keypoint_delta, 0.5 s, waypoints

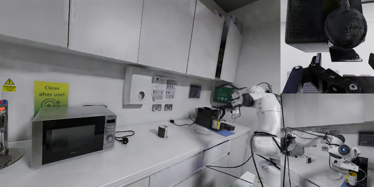R 990 216 1374, -46 50 73, -85 -2 -53, 88. Camera 489, 1 9 100, 99 -10 0

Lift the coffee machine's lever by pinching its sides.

R501498503496500497504500502
